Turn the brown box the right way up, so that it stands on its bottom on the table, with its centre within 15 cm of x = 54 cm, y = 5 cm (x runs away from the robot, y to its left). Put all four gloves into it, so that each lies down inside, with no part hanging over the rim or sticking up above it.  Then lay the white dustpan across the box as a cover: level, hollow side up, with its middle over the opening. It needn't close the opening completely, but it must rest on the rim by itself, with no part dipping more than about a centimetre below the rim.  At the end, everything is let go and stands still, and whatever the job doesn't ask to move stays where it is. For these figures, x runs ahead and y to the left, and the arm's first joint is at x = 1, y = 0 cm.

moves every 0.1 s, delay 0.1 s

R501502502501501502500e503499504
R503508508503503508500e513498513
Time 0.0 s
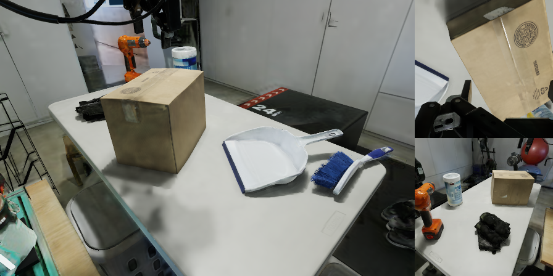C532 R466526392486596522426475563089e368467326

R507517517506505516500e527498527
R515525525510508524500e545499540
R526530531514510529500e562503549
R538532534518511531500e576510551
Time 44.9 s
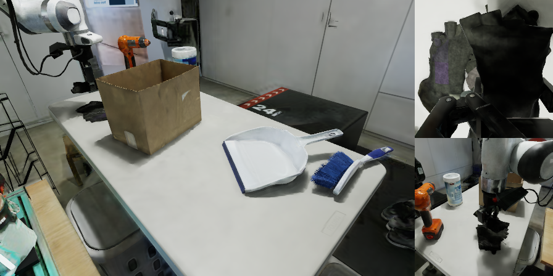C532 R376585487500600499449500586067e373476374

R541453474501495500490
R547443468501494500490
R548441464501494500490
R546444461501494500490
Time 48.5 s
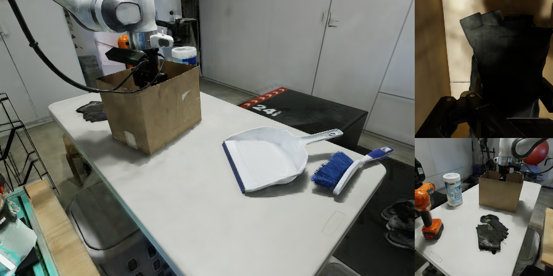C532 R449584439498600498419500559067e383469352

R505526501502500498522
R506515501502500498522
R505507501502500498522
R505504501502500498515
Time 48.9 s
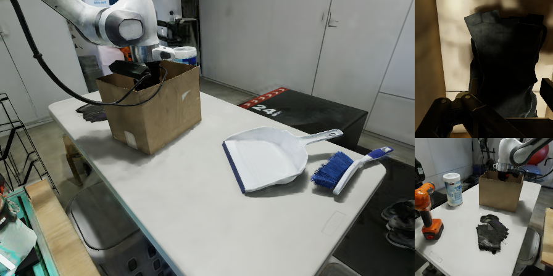C532 R449590439498600498419500558084e384470355

R505480501502500498505
R505458501
R504436500
R502422498
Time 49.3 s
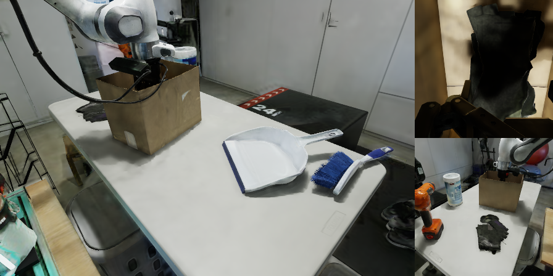C532 R449584440499600500419499559089e383469352

R502417496
R502418495
R502420495
R503423497498501498500
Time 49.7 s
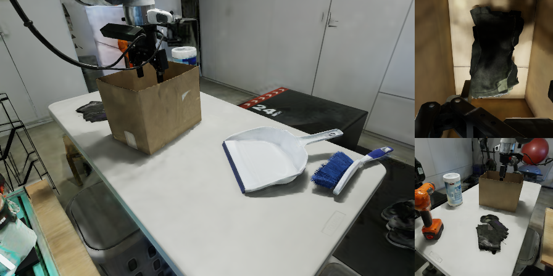C532 R449559440498600502418497558089e380468345

R503447498497502498500
R504470499497502498500
R504490499497502497500
R503500500496502497500
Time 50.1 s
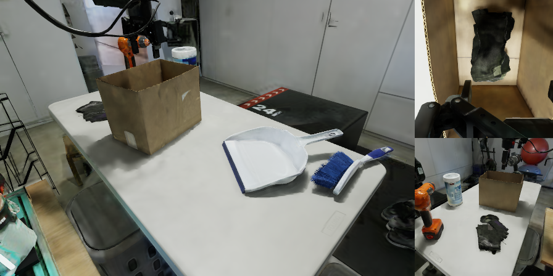C532 R449545439498600503418496557089e379467341

R503501499496502497500
R503501500497502498500
R503500501498502498500
R503499501
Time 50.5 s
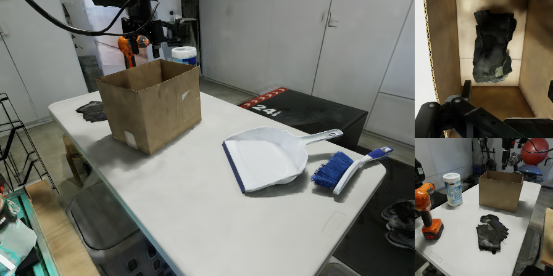C532 R449546439499600501418499558089e379467342

R502499501
hold
hold
hold
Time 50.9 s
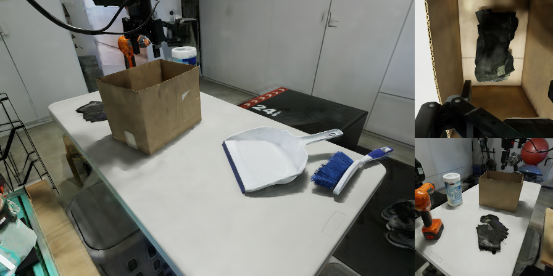C532 R450545439500600500419500559089e379467343

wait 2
R485504516499498500500e500501507
R443516556499493499500e499503523
R379533602499487498500e493506545
R392531591500489498500e494506541
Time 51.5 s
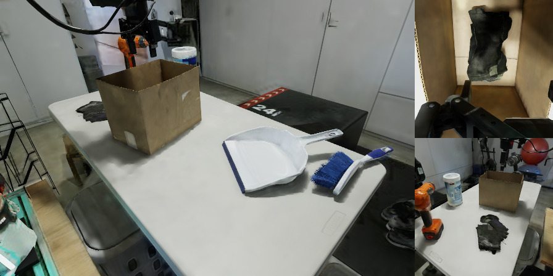C532 R438548450501600499416502554089e378468347

R344545601501485499500e487510553
R395533565501490500500e492508537
R356541563502488502500e483512543
R401528541502492502500e487509530
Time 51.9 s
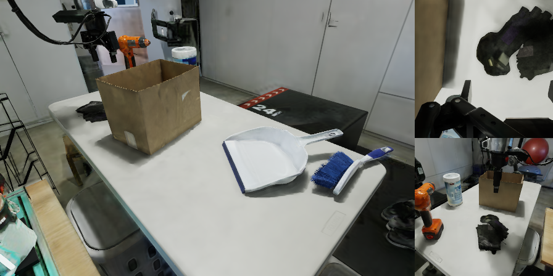C532 R394560475502600498409503542089e374470359

R372533537502490502500e479511532
R385529526502491503500e480510527
R420520517502494503500e486508519
R462511511502498503500
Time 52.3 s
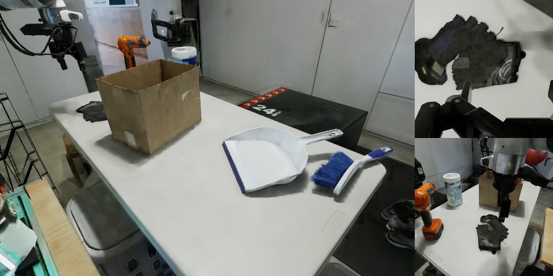C532 R361568482502600498406503533089e369472366

R494503508
R506499507502501502500
R505499505502501502500
R502500504
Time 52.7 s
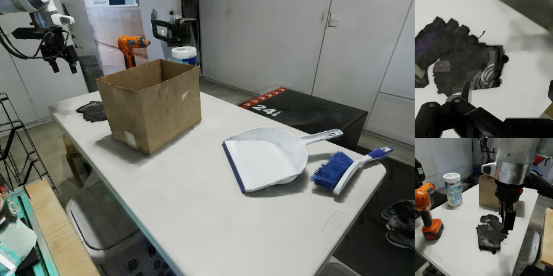C532 R356569484502600499405502532089e368473368

R500501503
R498501501
R498501500
R498501499
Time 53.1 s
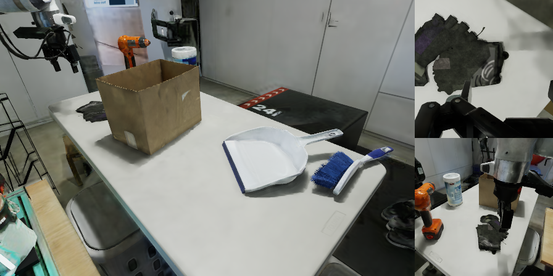C532 R356569485501600500406501533089e368473368

R499501498
R500501498
R500501498
R500501498
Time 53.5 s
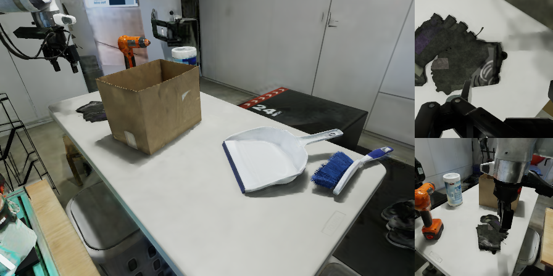C532 R356569485500600500405500532089e368473368

R500501498
hold
hold
hold
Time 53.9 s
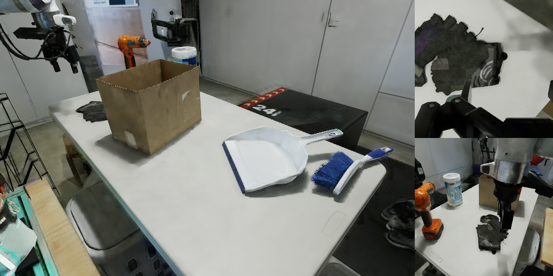C532 R356569485500600500405500532089e368473368

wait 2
R500511500
R501524501499499498500
R501535502499499497495
R502542504499498497495
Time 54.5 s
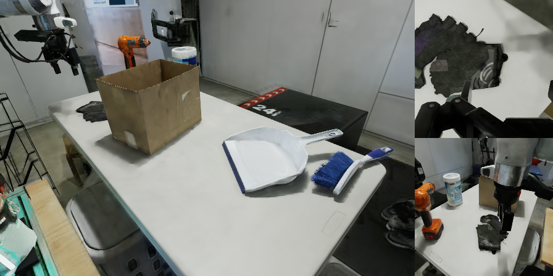C532 R356574484500600499405500532088e368474370

R503545506499498496493
R504544506499498495500
R504543506499498495500
R503542506499498495500
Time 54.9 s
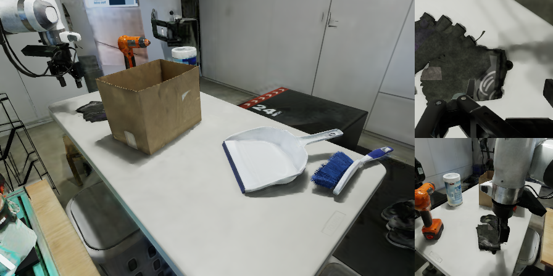C532 R356587485502600498405502530081e368477375

R503542505500499495500
R502542505500499496500
R501541504500500496500
R501540504500500496500
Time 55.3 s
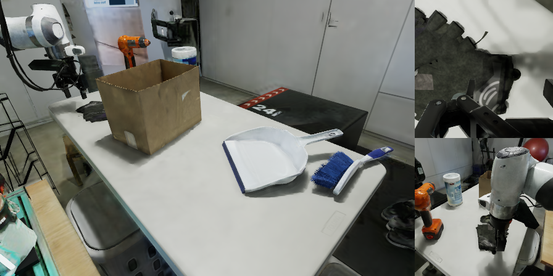C532 R357599485503600498404503528081e367480380

R502533504500501497500
R502527504500501497500
R502516503500502497500
R503508503501502497500
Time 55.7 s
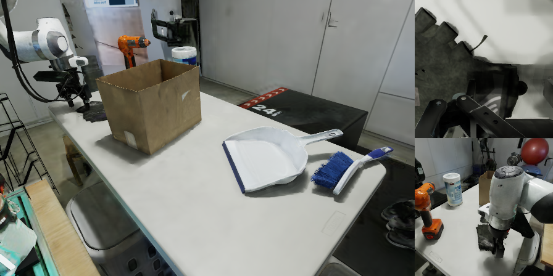C532 R356608485503600497404503527081e367482384

R503502503501502496484
R503499503501502496484
R503498502500502496471
R501499502500502497482
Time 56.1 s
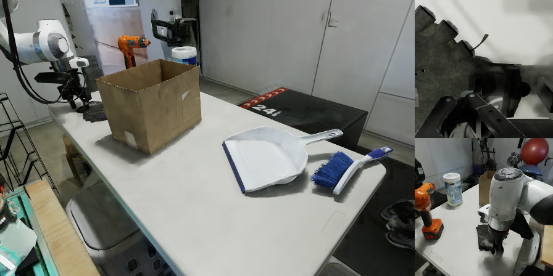C532 R357608486503600498404504527066e367483384

R501500501500502497462
R500502501500502497471
R500502501500502497460
R500501501500502497460
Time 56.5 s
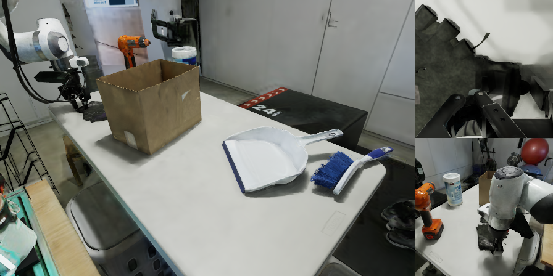C532 R357608486504600498404504528053e367483384

R500483513500502497460
R501464525
R502444526
R504430522
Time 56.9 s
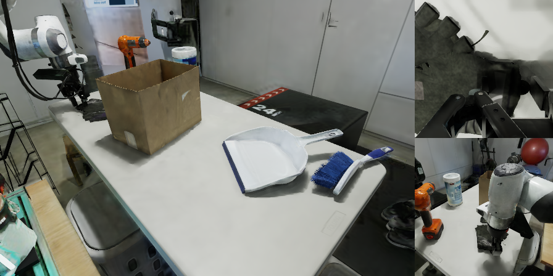C532 R356601490505600499404505529053e367482383

R504423513
R503420506
R501442502
R500465499
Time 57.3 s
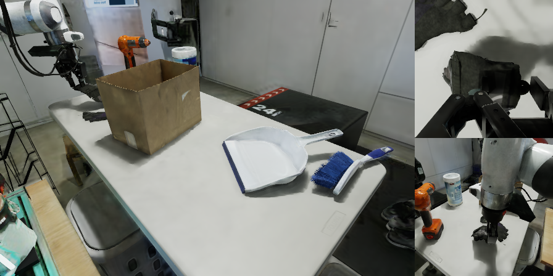C532 R357580494506600500405506530053e367480380

R499486498
R500497498497498501490
R500499499497499501490
R500499500497499501490
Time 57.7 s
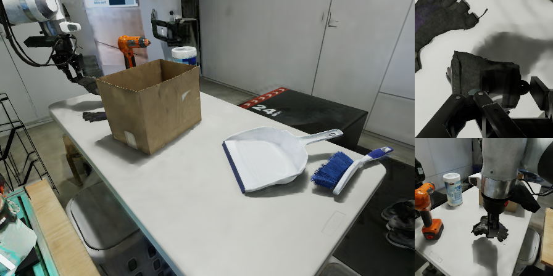C532 R357577493507600499405506530053e367479379

R500498501
R499498503
R500499503
R500500502
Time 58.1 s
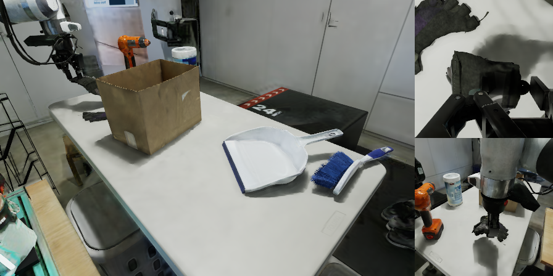C532 R357577493506600498405506529053e367479379

hold
hold
hold
hold
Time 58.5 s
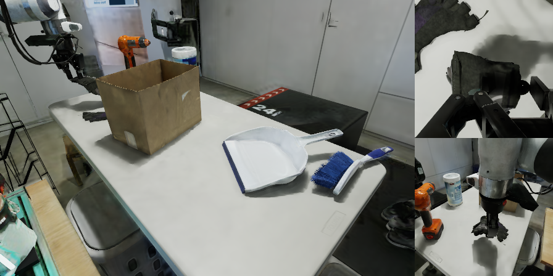C532 R357577494506600497404506529053e367479379

hold
R510491494501497500490
R519482488500494500490
R528474482500492500490
R533469477500492500490
R534467473501491501490
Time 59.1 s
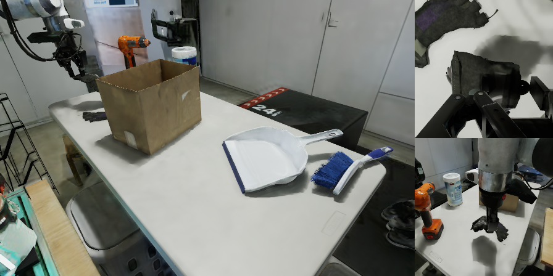C532 R363572493506600497403507523053e368478377

R533469470501491501490
R533471469501491501490
R532473468500491501490
R532473468500491501490
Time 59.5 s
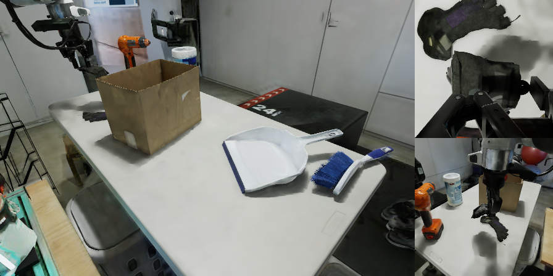C532 R374562487505600498401506514053e371474370

R531474469500491501490
R531474470501491501490
R531474470501490500490
R531474470501490500490
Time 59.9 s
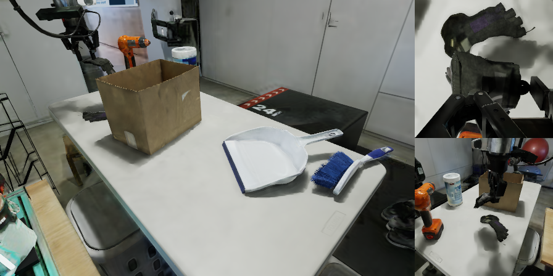C532 R382554482505600498400505506053e372472364

R531474470501491500490
R531474471500491501490
R531475471500491501490
R531475472501491501490
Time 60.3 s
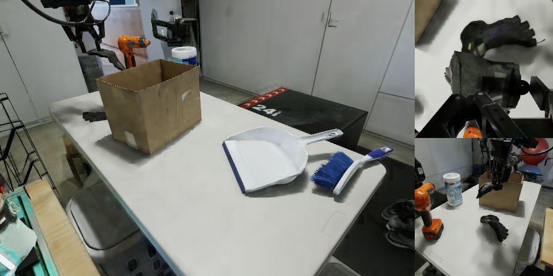C532 R393545475504600498400504495053e374469357

R531475474501491500490
R530474474501491500490
R530474475501490500490
R531474475501489500490
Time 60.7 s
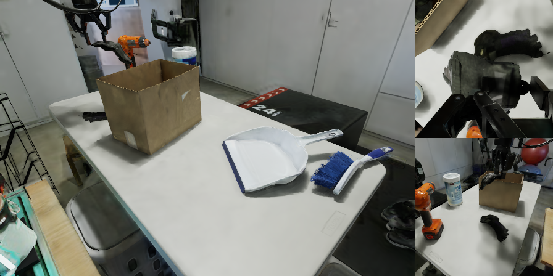C532 R403537468504600499401504485053e375468352

R533475476501489500490
R535478475501487500490
R535480475500486500490
R536485474500484500490
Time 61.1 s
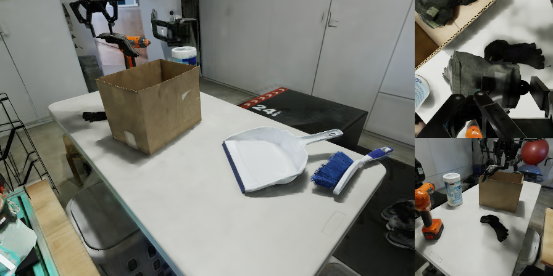C532 R413530461503600499404503473053e376468347

R536488474500483501490
R537492473501481501490
R537494472501480501490
R537497471501479500490
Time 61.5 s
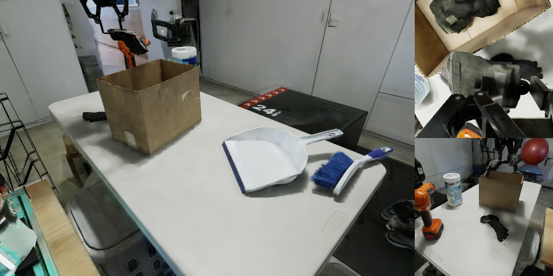C532 R425527454502600499411501455053e377467344

R536499471501479500490
R535501470501478500490
R534503469501478501490
R533509469500478501490
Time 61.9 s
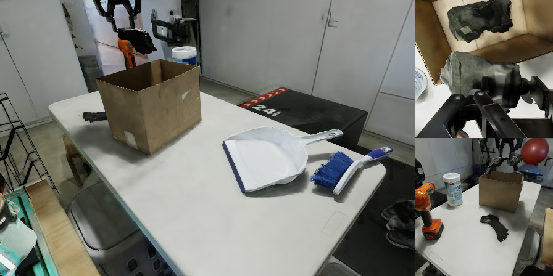C532 R436526447501600499423500436053e378467342

R532514470500479500490
R527524474501482500490
R522533478501485500490
R515541486502490499490
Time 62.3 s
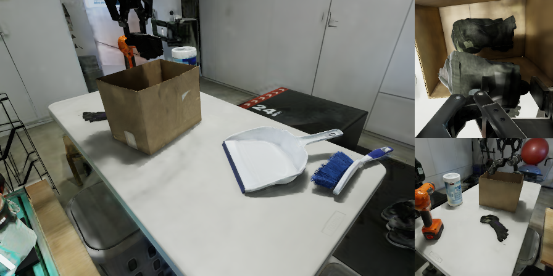C532 R446531439499600498437497423053e379467341

R508546491502494498490
R503549495503496498490
R501550497503498498490
R500550497503499498490
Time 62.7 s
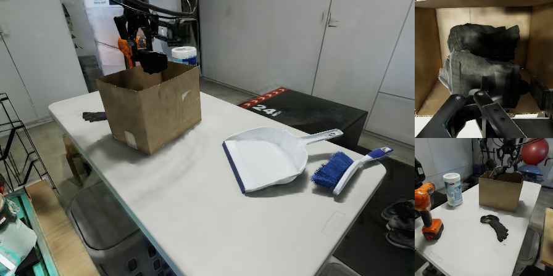C532 R448544437498600498441497419053e380467340

R501550497502500498490
R500549495502500498490
R499550494502500498490
R497549492503500498490
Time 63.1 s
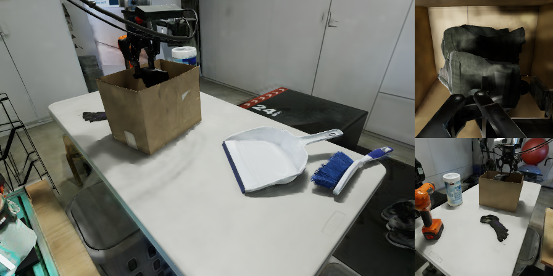C532 R447558436498600497441497419053e380467341

R496549491503500498490
R495548490503500498490
R495548489503499498490
R496544491503499498490
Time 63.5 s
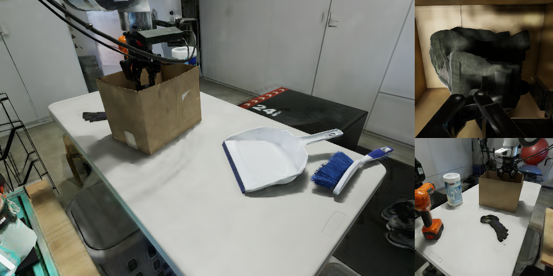C532 R445572434498600498441497419053e381467342

R498540494502500498490
R499527497502500498530
R501516499503500498530
R501508500503500498530
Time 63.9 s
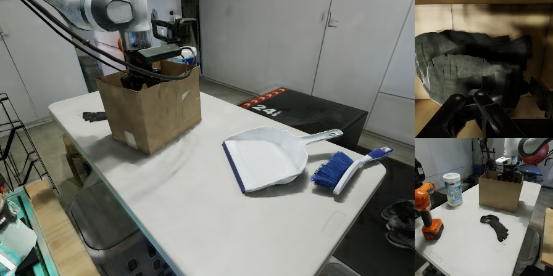C532 R445581432499600497441497419061e381468344

R501505500503500499521
R501479499503500499512
R501455499503500499500
R500432499502500499487
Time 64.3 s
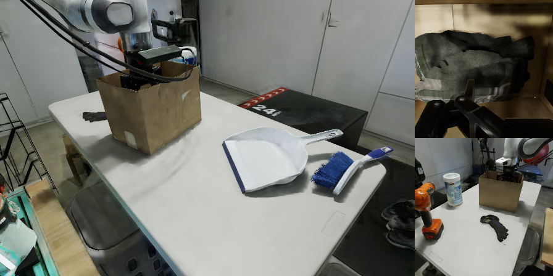C532 R445579433499600498441498419083e381468342

R499416497502500499487
R499411496501500498473
R500412495500500497484
R501439495499501497485
